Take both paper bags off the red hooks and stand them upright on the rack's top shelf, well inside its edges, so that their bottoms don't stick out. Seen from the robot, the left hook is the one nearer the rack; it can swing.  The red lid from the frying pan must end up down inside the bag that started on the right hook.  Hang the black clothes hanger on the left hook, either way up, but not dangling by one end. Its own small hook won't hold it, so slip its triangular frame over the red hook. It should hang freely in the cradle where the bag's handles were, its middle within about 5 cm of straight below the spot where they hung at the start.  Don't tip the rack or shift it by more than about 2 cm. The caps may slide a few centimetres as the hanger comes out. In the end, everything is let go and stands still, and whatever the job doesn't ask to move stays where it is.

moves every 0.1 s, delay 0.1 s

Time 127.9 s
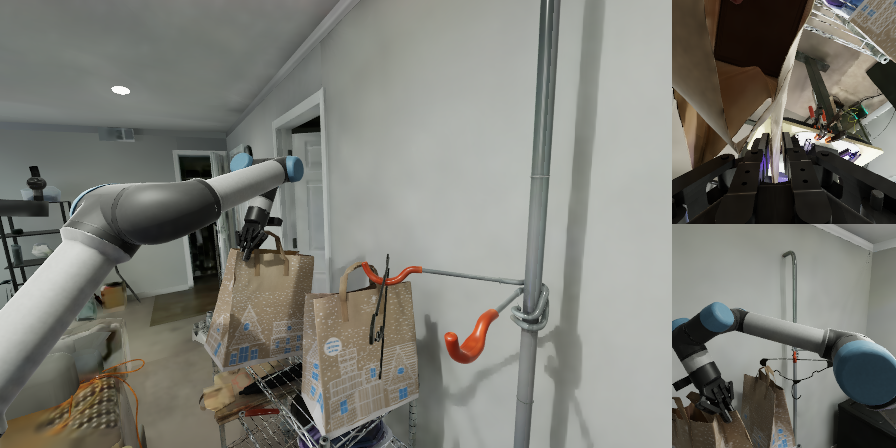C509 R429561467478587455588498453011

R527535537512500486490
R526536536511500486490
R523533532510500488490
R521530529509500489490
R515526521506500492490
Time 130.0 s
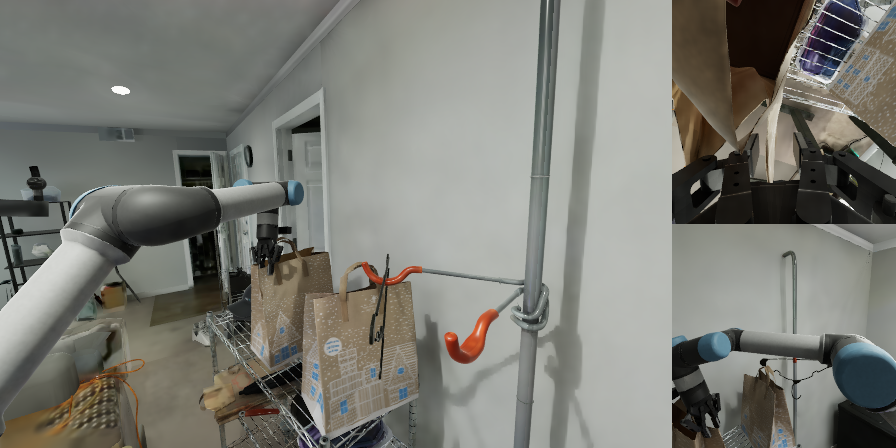C509 R441579483497596471587488452031

R498488500
R498479501
R496470500501501500500
R495463500502502499500
R491464494506507495500
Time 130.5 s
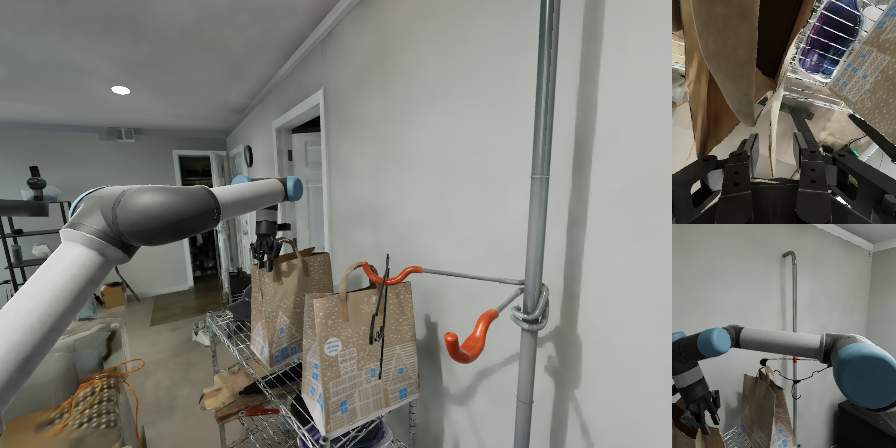C509 R440574483497596471587488452031

R487465487511512490500
R486468480515516486500
R487472474517519483500
R498475465519520482500
R510478458519521482500
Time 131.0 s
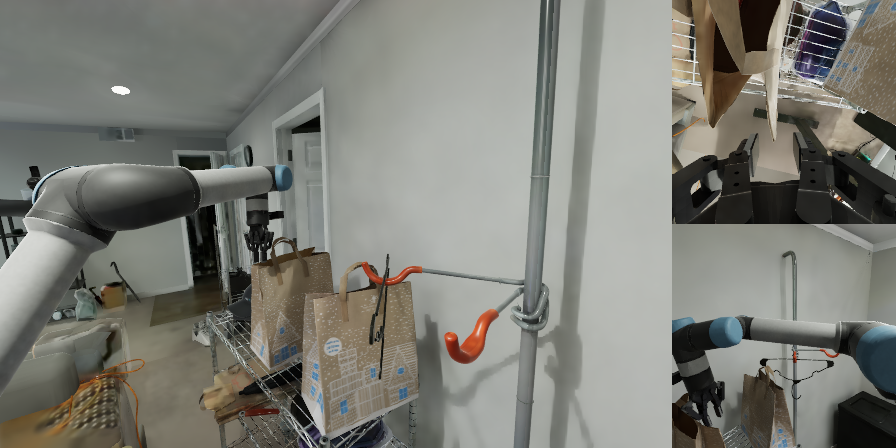C509 R437565479504598481579485440031

R529481448519520482500
R545483441518520483500
R558485436517519484500
R566486433516518484500
R570487432516518485500
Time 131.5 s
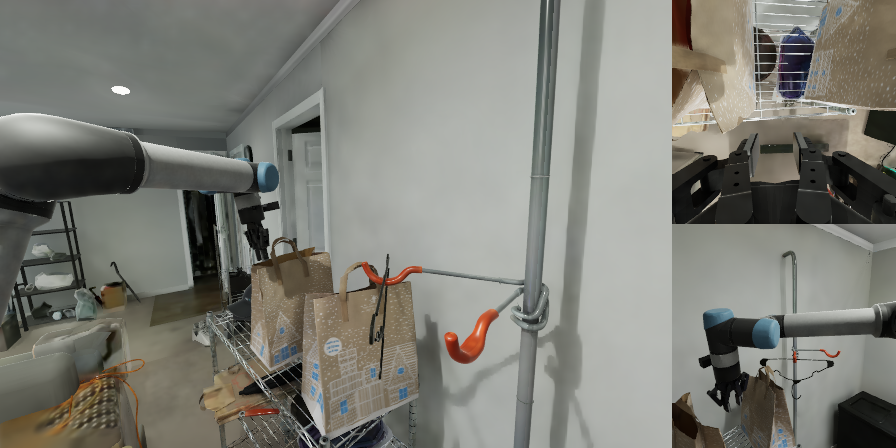C509 R446560464520598497562485423031

R572487431516517485500
R573487431516517485500
R573487430515517485500
R573487430515517485500
R572487430515517485500
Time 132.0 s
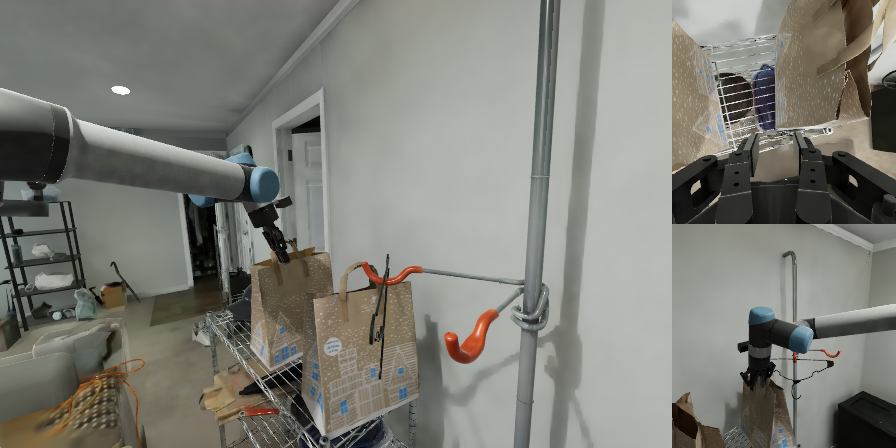C509 R467557444535593508545491411031

R565488437513516487500
R559489443512514488500
R542492459509510491500
R528494473506507494500
R516496484503504497500
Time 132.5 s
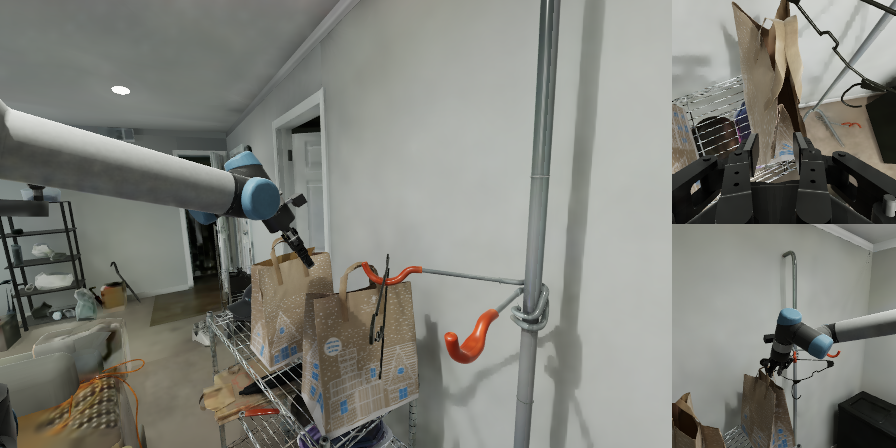C509 R485554427548586514530498405031

R508497491502502498500
R505497495
R503498497
R502498498
R501499499
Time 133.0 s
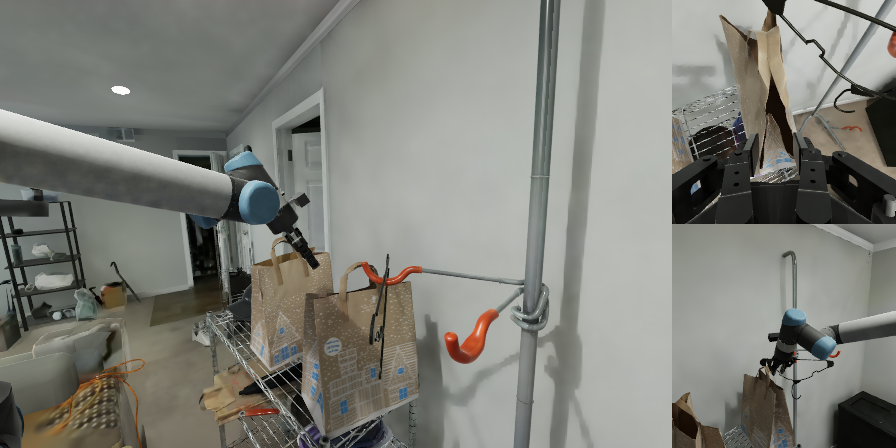C509 R488554424551585515528500404031

hold
hold
hold
hold
R499500501499500500540
R499500501499500500540
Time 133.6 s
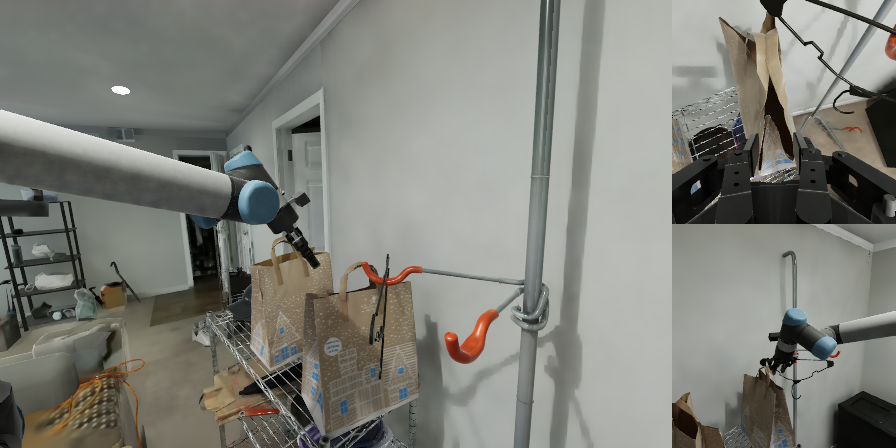C509 R489553424551585515527500404031

R502511502499500502540
R504521504499500504540
R507534506498500506540
R509544507498500508526
R511550507498500509513
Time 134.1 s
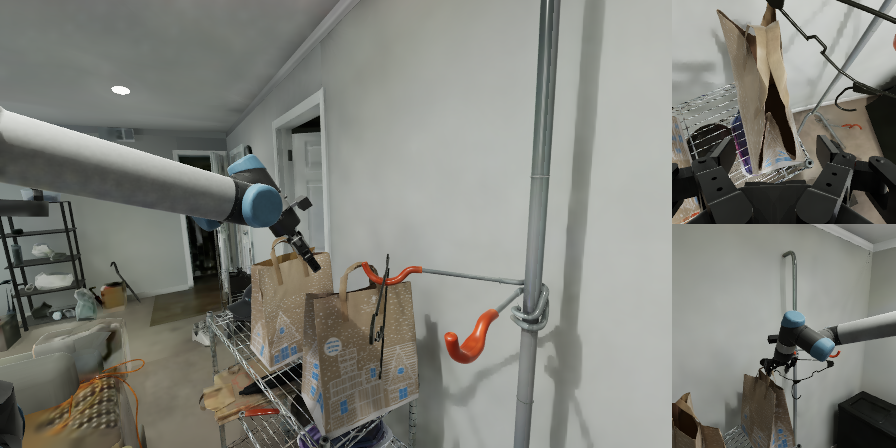C509 R489557425549586514528500404071

R512553507497500509513
R513551506498500507500
R514549505498500506500
R514545505499500504500
R515541504
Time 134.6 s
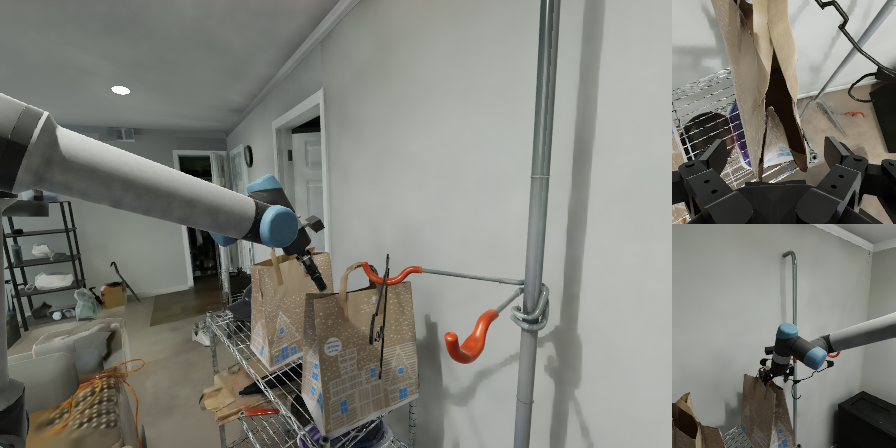C509 R492571427542590512528500404085

R515538504
R515536503
R511528502
R508520501
R505512500
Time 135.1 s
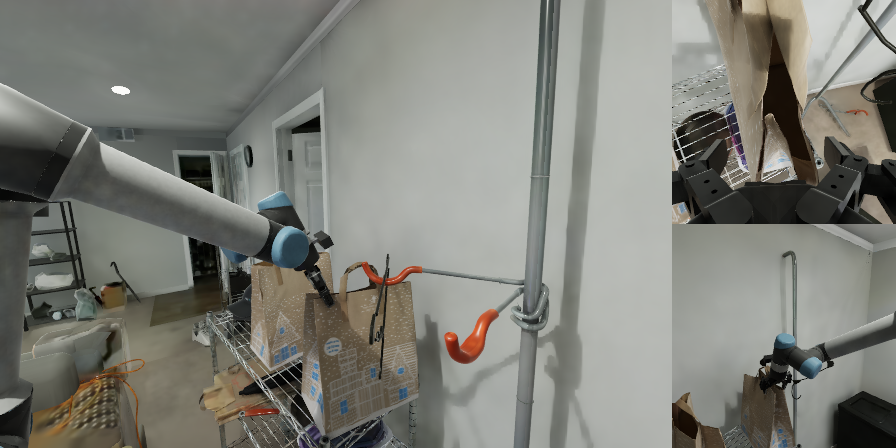C509 R496582428541591512528500404085

R503508500
R501504499
R500502499
hold
hold
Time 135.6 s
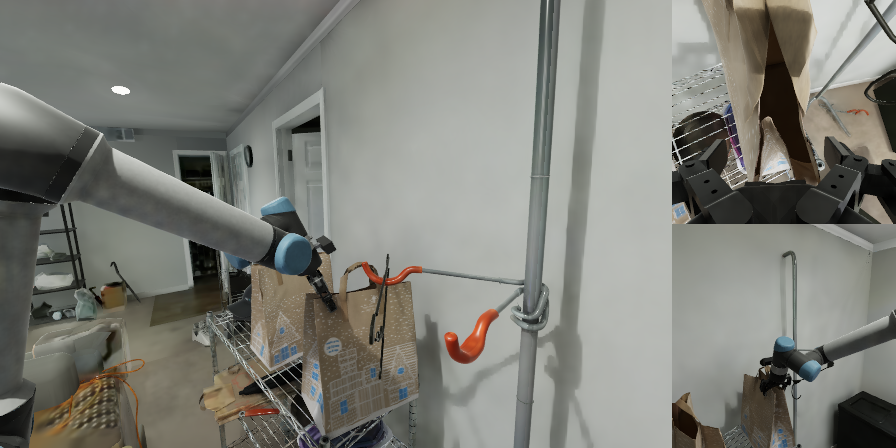C509 R498584428540591512528500404085

R499498500
R499498500
R499498500
R500498501
R500498501
R500498501
R500497501
R500498501
R500498501
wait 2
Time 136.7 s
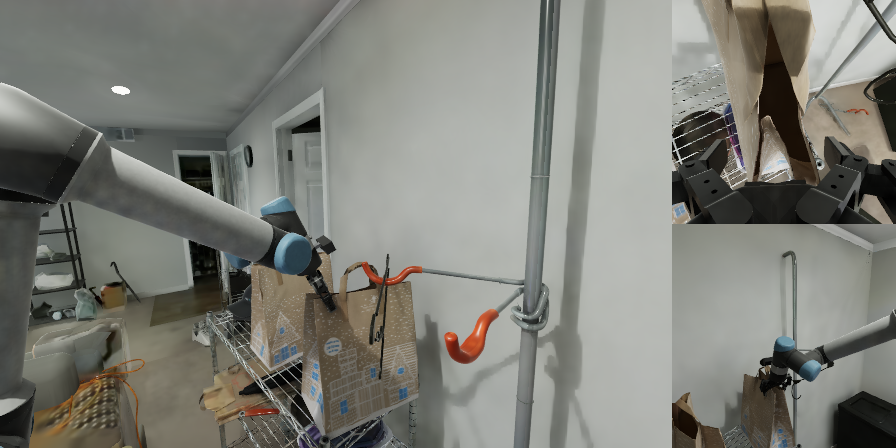C509 R497584428540591511528500404085

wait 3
R500500500500500500460
R500500500500500500460
R500500500500500500460
hold
R500500500500500500460
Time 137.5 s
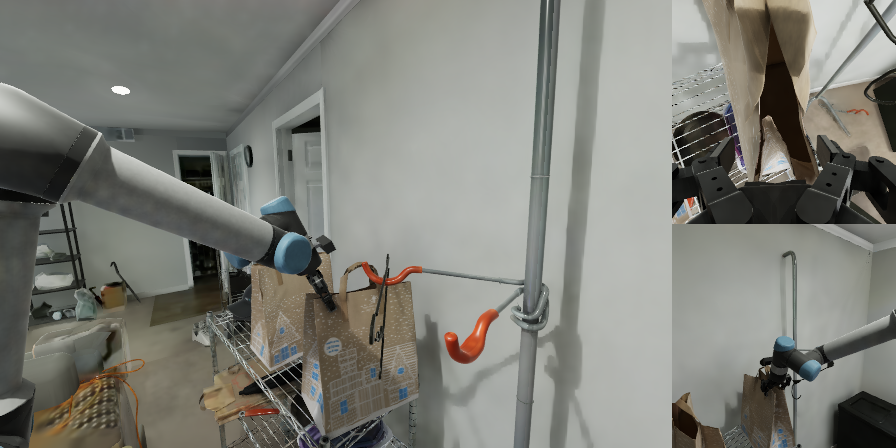C509 R497584429540591512528500404064

R500500500500500500460
R500501500500500500460
R500501500500500500460
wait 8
R498495501499499500490
R496489504499498500490
R488488513500494500490
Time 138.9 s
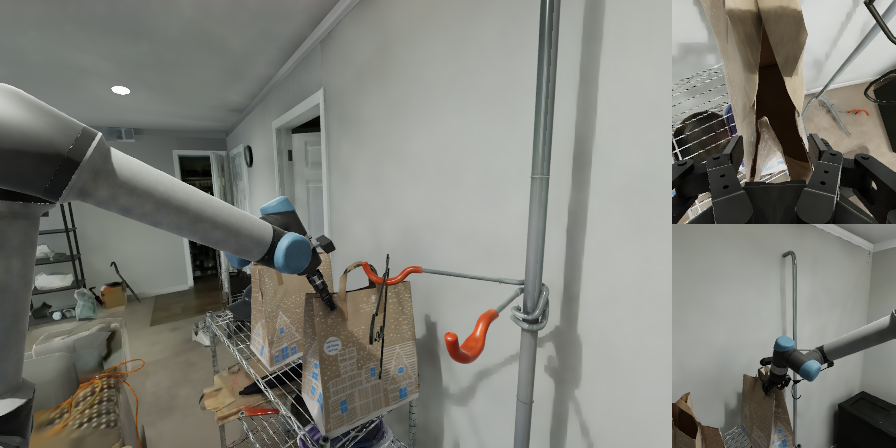C509 R497584429540591512528500404057

R480488523500491500490
R474490531500487500490
R469493537500485500490
R468497538500485500490
R469501537500486500490
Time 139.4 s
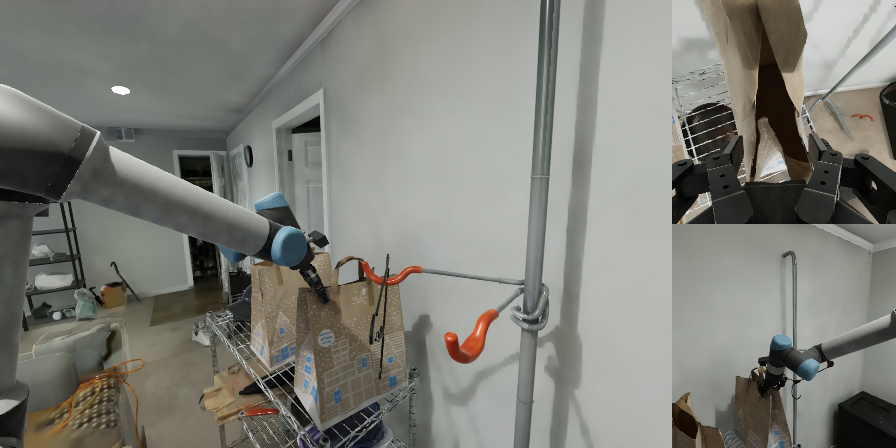C509 R491582435539591515537499407057

R476506529500489500490
R484510521501492500490
R491508513501495500490
R496506508
R498504504
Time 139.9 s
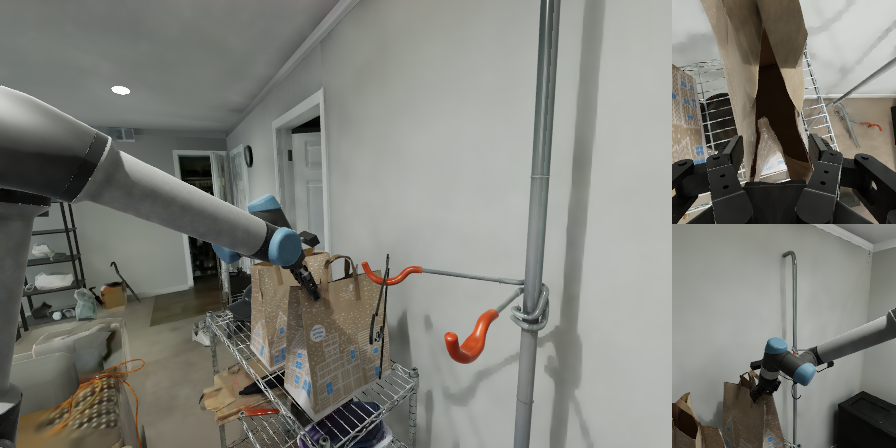C509 R485583443537591519547500411057

R499503502
R499502501
R499502501
R499502500
hold
R499502500499500500528
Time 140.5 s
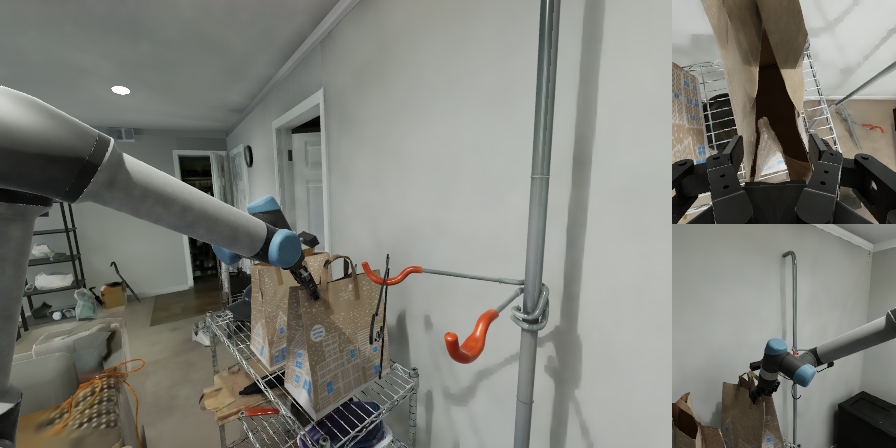C509 R484584444537591520547500412057

R499501500499500500528
R499501500499500500528
R499501500499500500528
R496491497500500500524
R492480495500500500509
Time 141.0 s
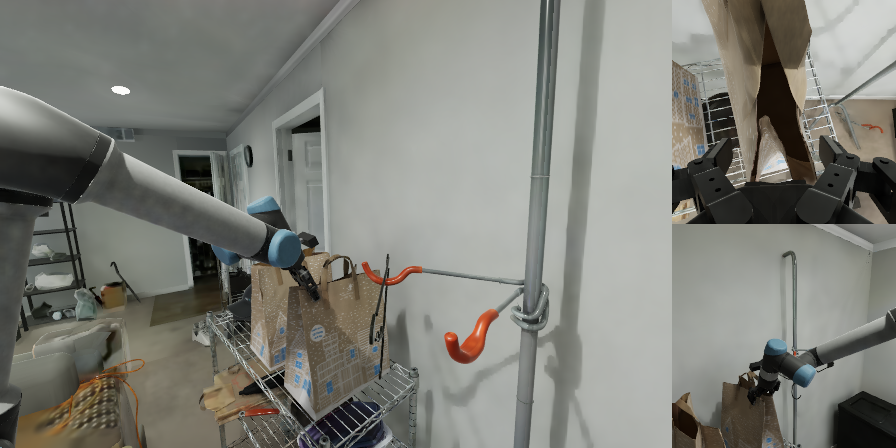C509 R484584444537591520548499412080

R479474489
R468470484
R456483474500499501500
R448498465
R458521453499498502500
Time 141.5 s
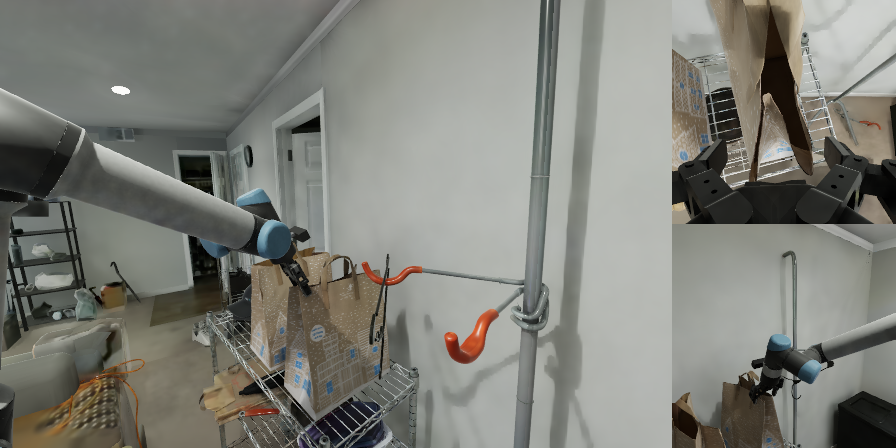C509 R477579440536591519548499412085

R470539444498497503500
R488554439498497504500
R501563437498496504500
R513570441498496504500
R520574444498496505500
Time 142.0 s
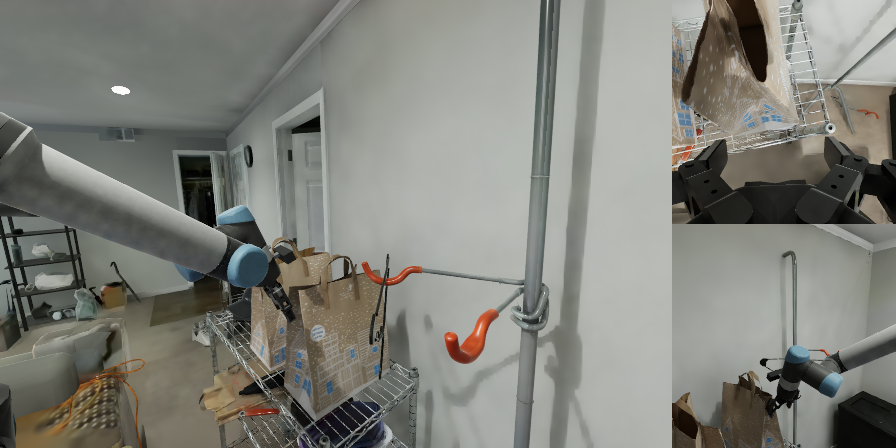C509 R469592424532593518551499414085

R527578451498496505500
R532581455497495505500
R535583460497495505500
R538584462497495505500
R538583464497495505500
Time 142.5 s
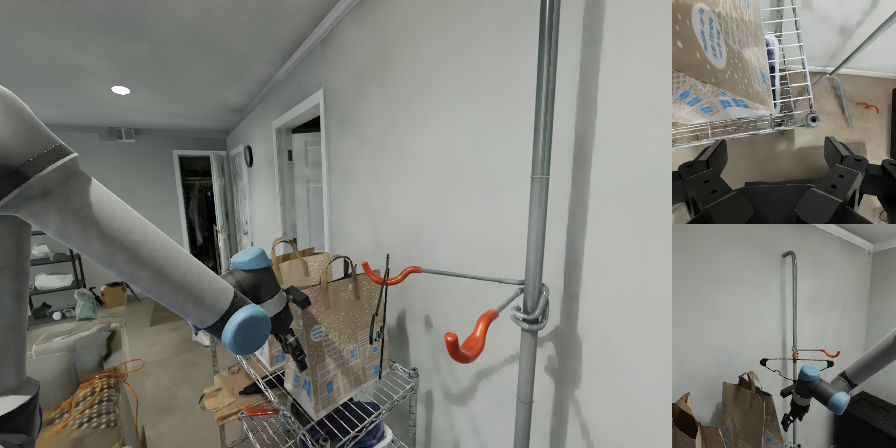C509 R477616410527595516555499416085

R538582466497496505500
R534574470497496505500
R531566473498497504500
R522546480498498503500
R515529487
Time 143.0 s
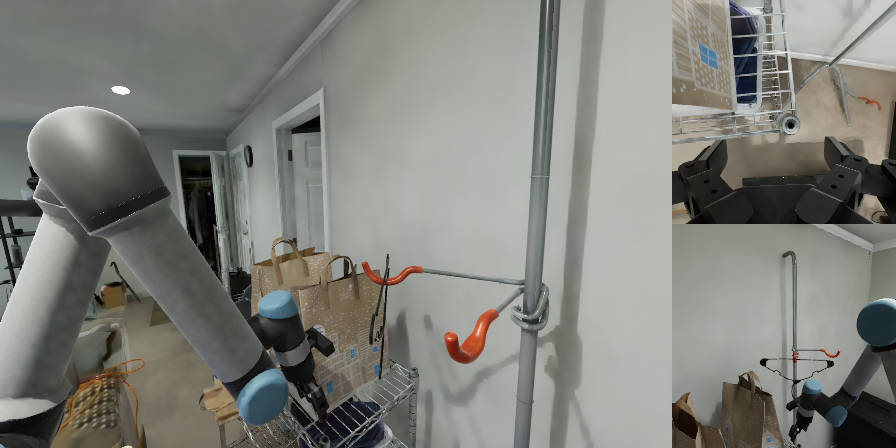C509 R487639400521597514559499419085

R510515493
R507506497
R505502499
R504499499
R503498500
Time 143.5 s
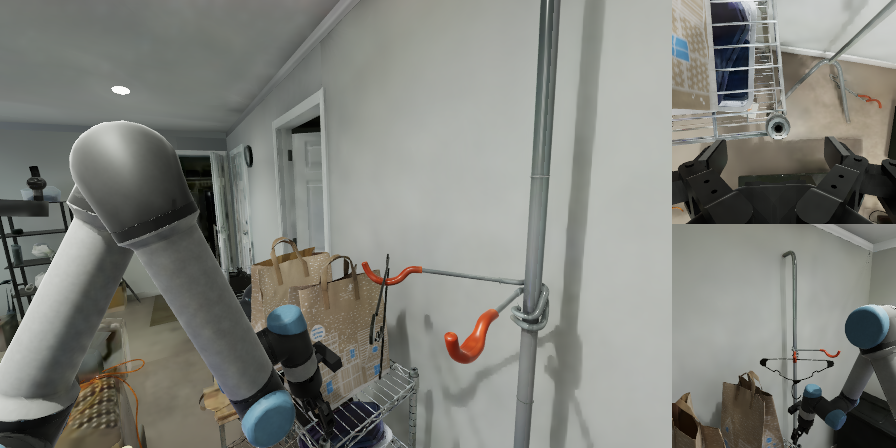C509 R490645398519597513560499420085

R501498500
hold
hold
hold
hold
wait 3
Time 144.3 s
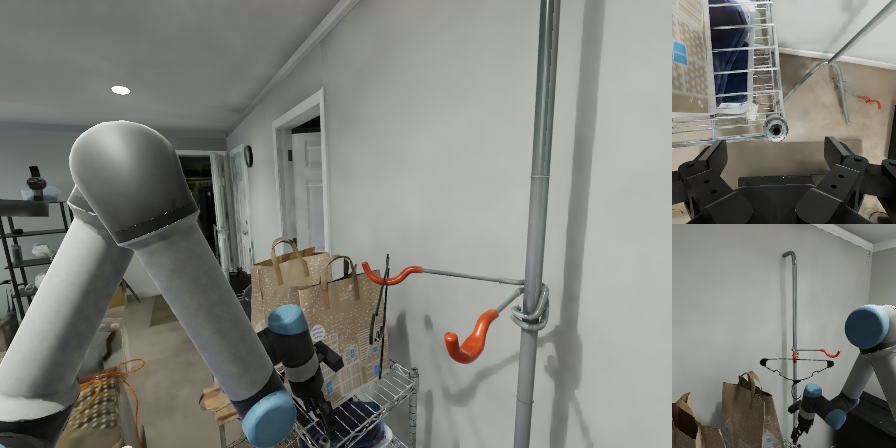C509 R491645398520597514559499420085

hold
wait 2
R502509501500499500460
R504518502500499500460
R506525503500499500460
R506530503
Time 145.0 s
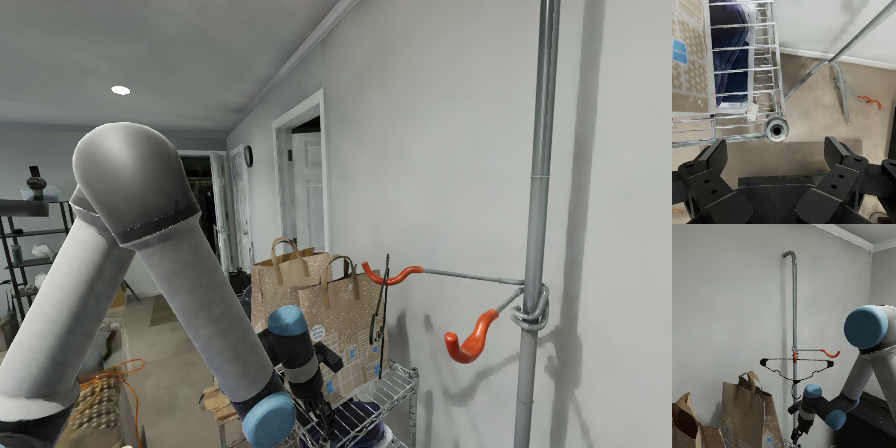C509 R491646398520597514560499420078

R506528503501500500473
R504526502501500500488
R503523501
R503521501
R503515500
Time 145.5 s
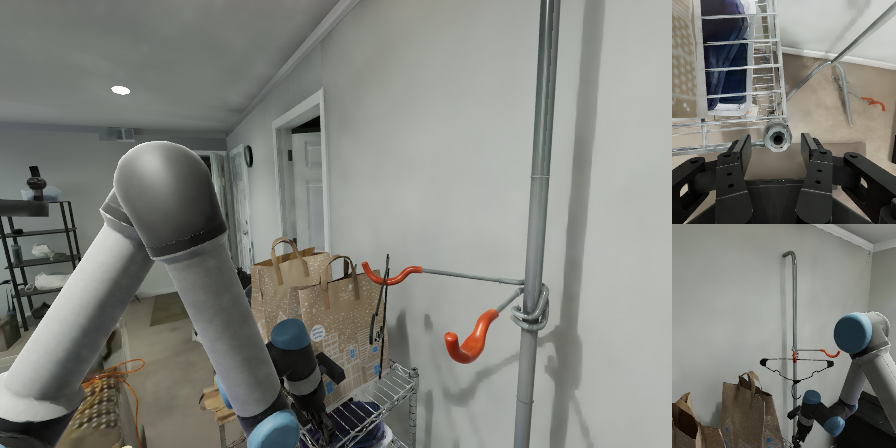C509 R492654399520597514560500420045

R503511500
R502507499
R502504499
R502503499
R502502499
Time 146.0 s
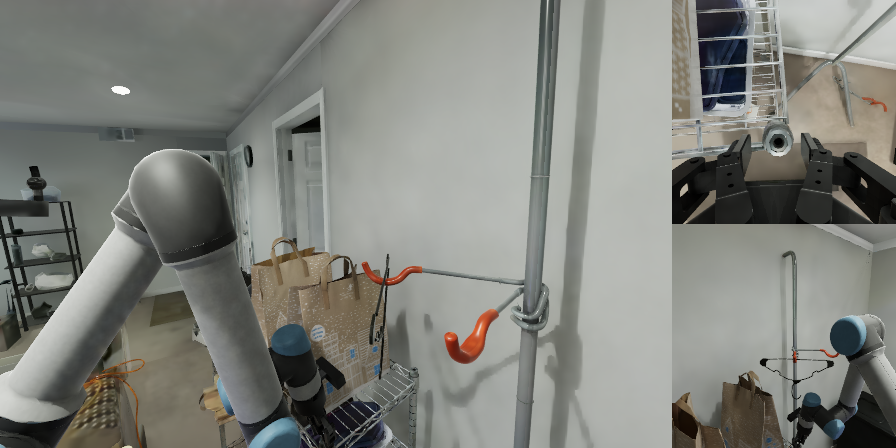C509 R492656399520597515560500420045

R502502499
R502501500
hold
hold
hold
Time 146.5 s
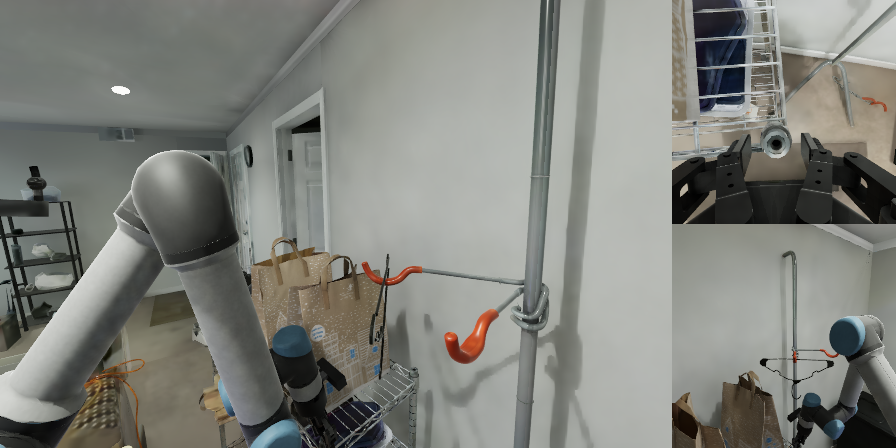C509 R492657399520597515560500420045

hold
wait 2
R499500500500500500460
R499500500500500500460
R499500500500500500460
hold
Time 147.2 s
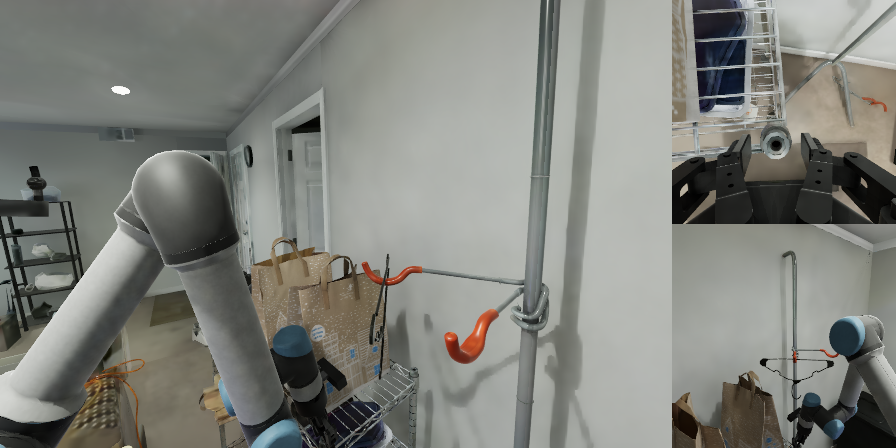C509 R492657399520597514560500420038

R499500500500500500468
R499498499500500500476
R499499499500500500476
R499499499500500500476
hold
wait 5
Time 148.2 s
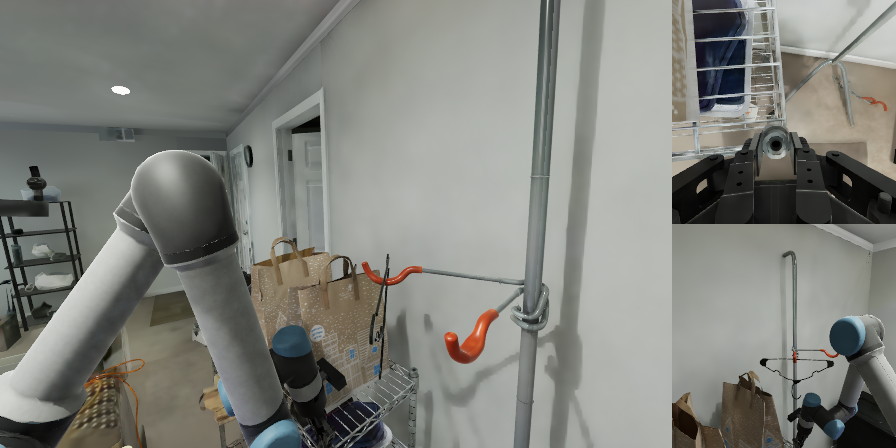C509 R492657398519597514560500420024

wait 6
R500499500
R499499500
R498499500
R497499500
R497499500
R497499500
R497499500
R496499500
R496499500
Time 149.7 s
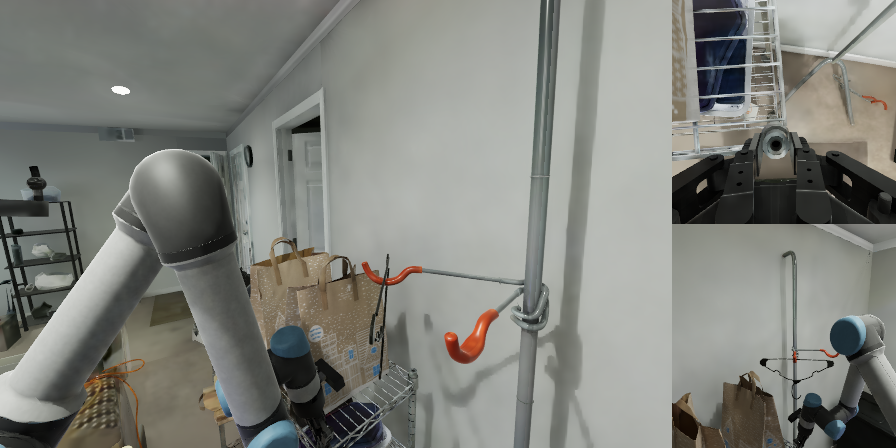C509 R491657398519597514560500420024

R496499500
R496499500
R496499500
R496499500
R496499501
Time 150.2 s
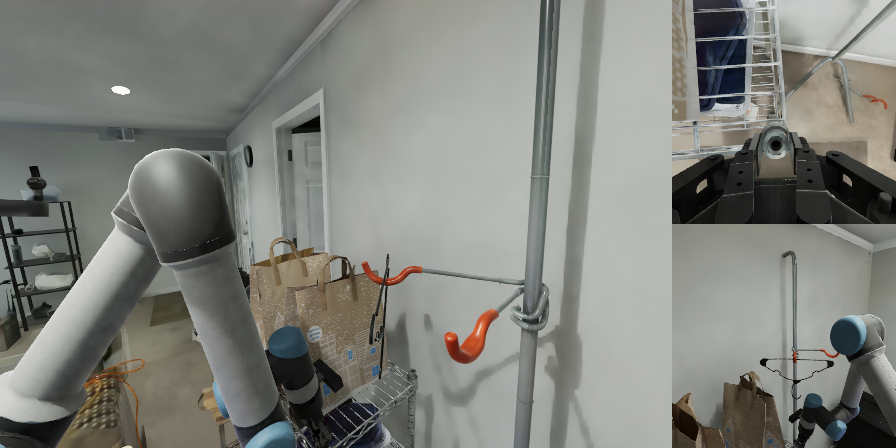C509 R490657397519597514560500420024

R496499501
R496499501
R495499501
R495499501
R495499501
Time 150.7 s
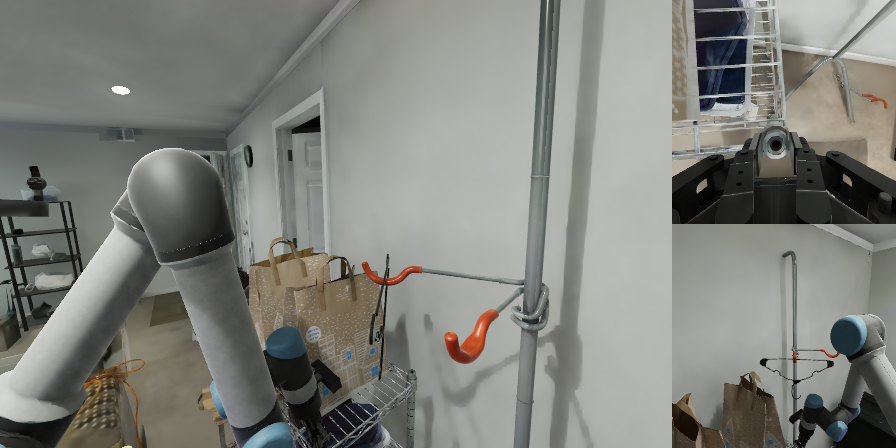C509 R489657397519597514560500420024

R495499501
R495499501
R495499501
R495500501
R495500501
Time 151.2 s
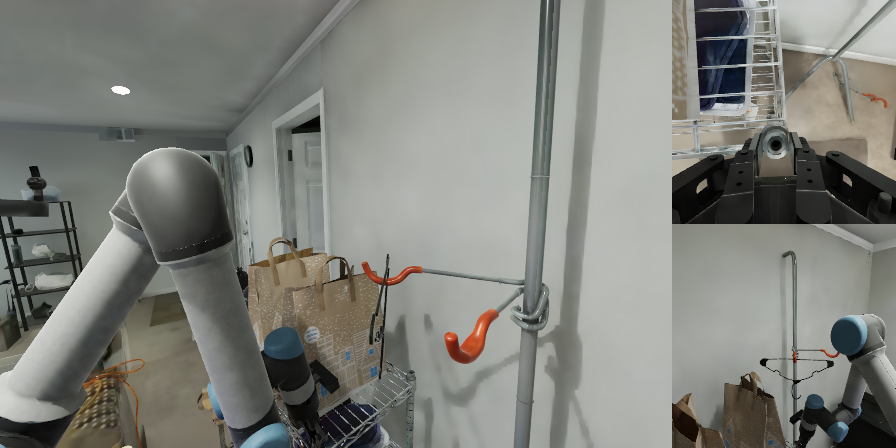C509 R488657397519597514560500420024

R495500501
R495500501
R495500501
R495500501
R495500501
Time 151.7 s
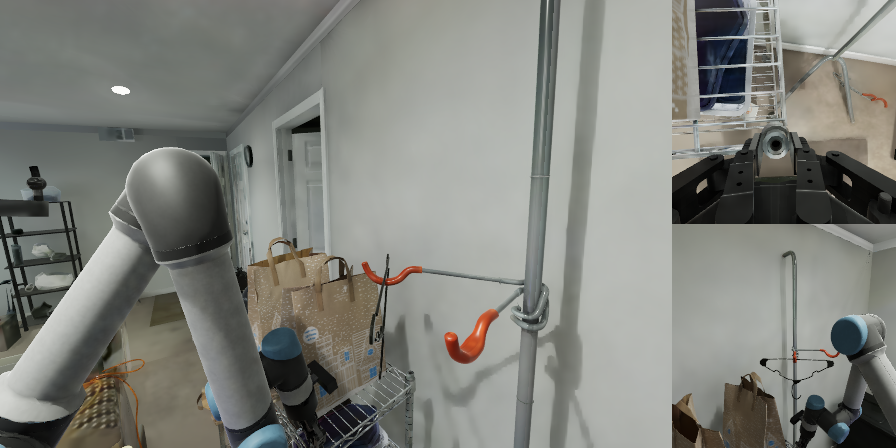C509 R487657396519597514560500420024

R495500501
R495500501
R500500500
hold
R505500502
R510500503
R510500503500500500531
R508499503500500500531
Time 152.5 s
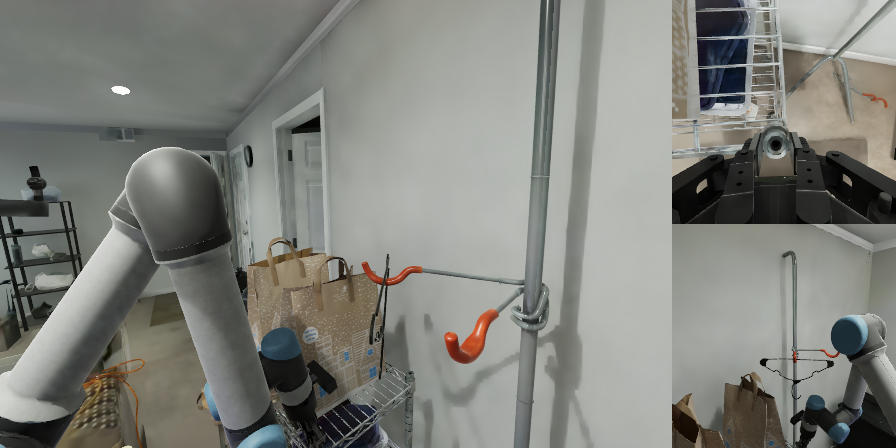C509 R487657396519597514560500420024

R506499502500500500531
R504499502500500500531
R500500500500500500525
R500500500500500500509
hold
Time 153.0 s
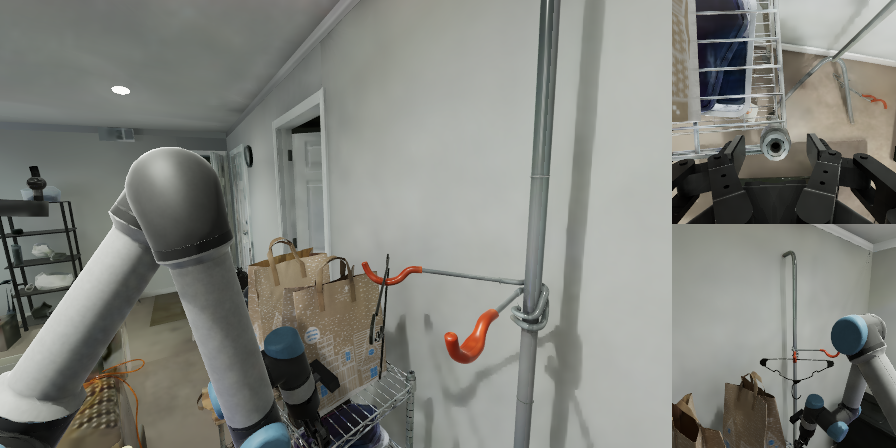C509 R488656397519597514560500420055

hold
R498502499
R498502499
R498502499
R498502499
R499502499
R499502500
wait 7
R500490500
R499480499
R493467495
R487457490
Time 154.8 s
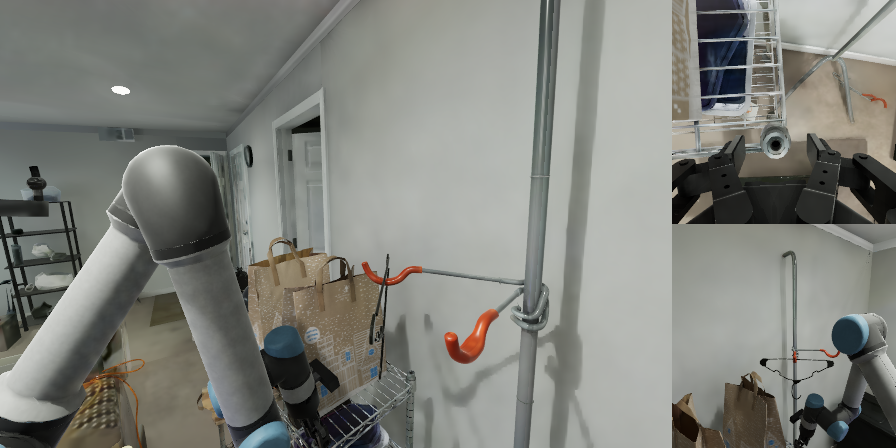C509 R488655396519597514560500420055

R475451481
R464448474
R456448468
R452448464
R454453466
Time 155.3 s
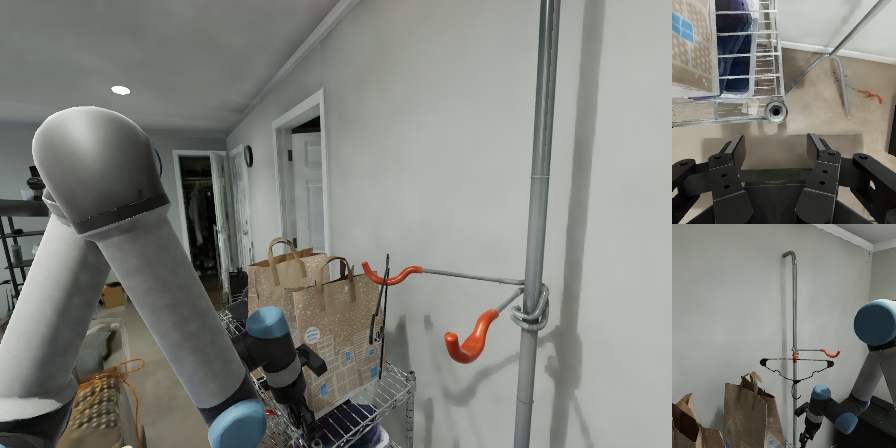C509 R480641391519597514560500420055

R457457468
R469469477
R479480484
R488489491
R494494495
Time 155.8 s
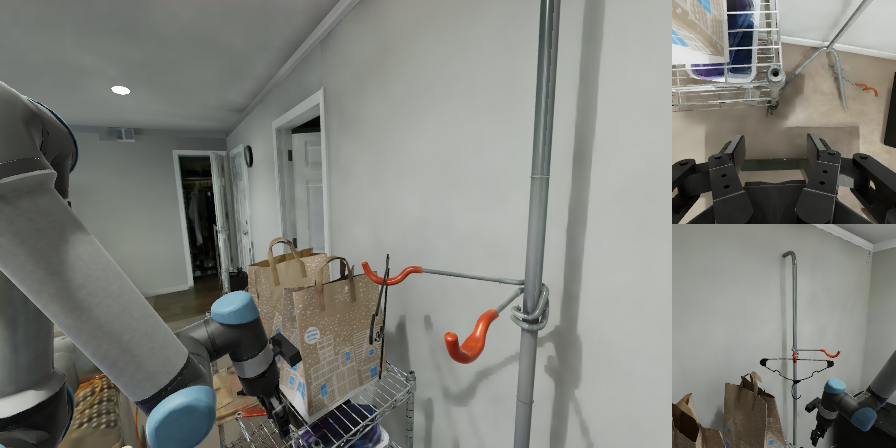C509 R469630383519597514560500420055

R497497497
R499498498
hold
hold
hold
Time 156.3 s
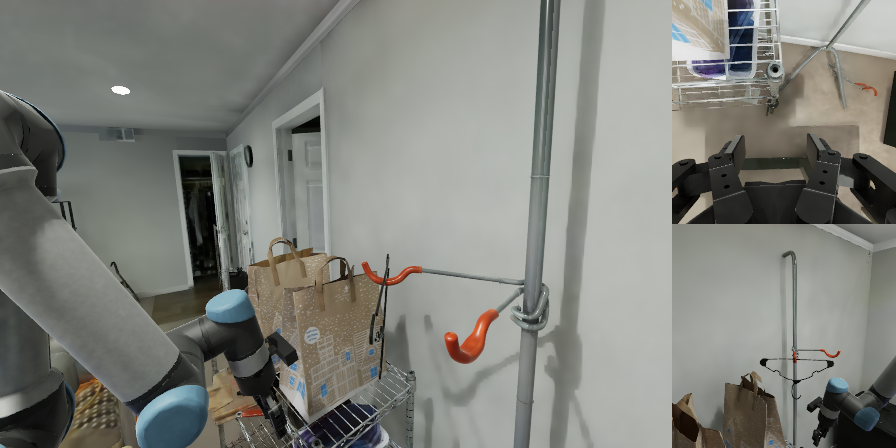C509 R468629382519597514560500420055

hold
hold
hold
hold
hold
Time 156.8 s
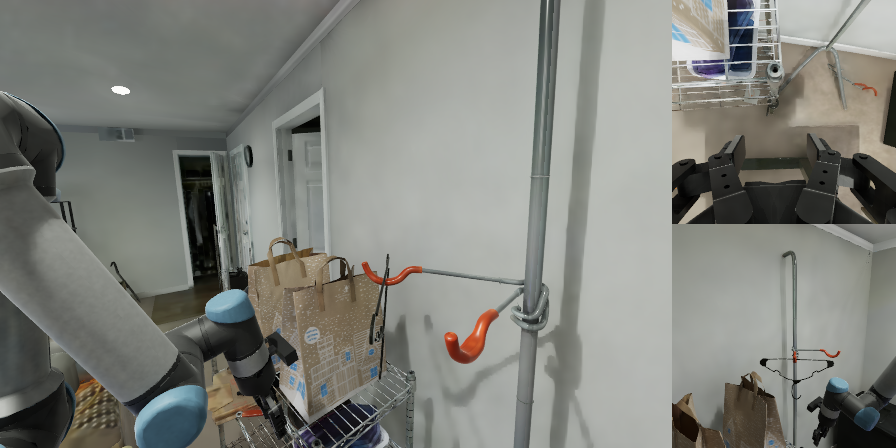C509 R468629381519597514560500420055

hold
hold
hold
hold
hold
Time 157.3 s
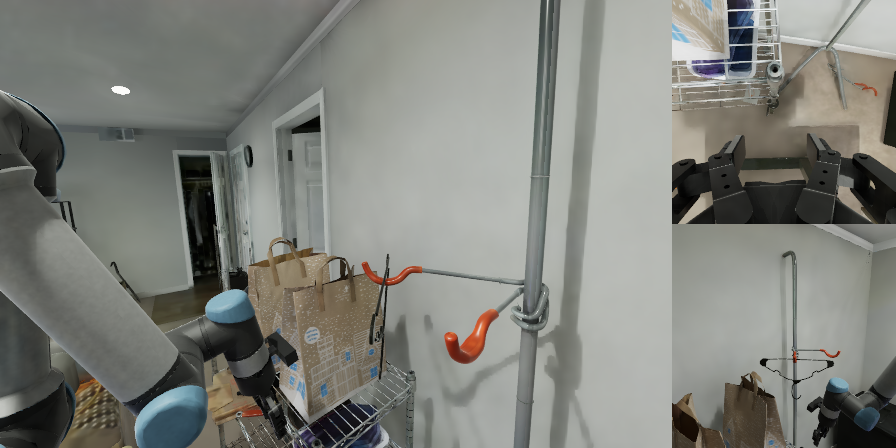C509 R468629381519597514560500420055

hold
hold
hold
hold
hold
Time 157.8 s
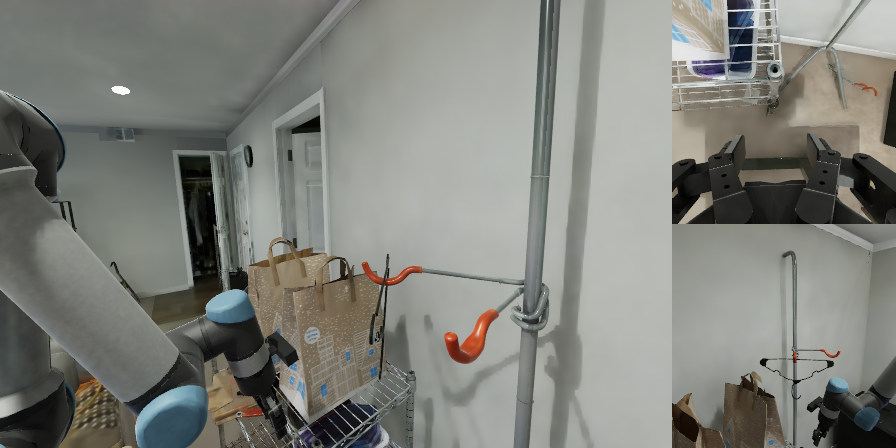C509 R468629382519597514560500420055

done
